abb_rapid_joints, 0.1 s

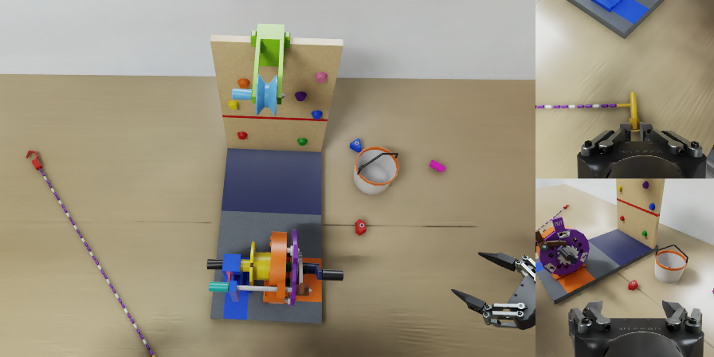R joints -22 -22 -49 116 67 15 -29, 343 -331 177, 55 60 -58, 74 -68 0, 82. L joints -53 35 127 -137 -16 38 29, 189 230 14, 27 -35 -90, -80 -60 0, 14. Camera 152 1 913, 45 0 -90, 0 -100 0
T_ROB_R: MoveAbsJ [-21.8,-22.3,-48.8,116.4,66.9,14.7,-29.5], vmax, fine, tool0;
T_ROB_R: g_MoveTo 81.6;
T_ROB_L: MoveAbsJ [-53.2,35.0,127.1,-136.6,-15.6,37.7,29.1], vmax, fine, tool0;
T_ROB_L: g_MoveTo 13.7;

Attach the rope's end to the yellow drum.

T_ROB_R: g_MoveTo 82.5;
T_ROB_L: MoveAbsJ [-52.0,35.2,123.8,-137.6,-16.3,38.4,31.0], vmax, fine, tool0;
T_ROB_L: g_MoveTo 0.0;
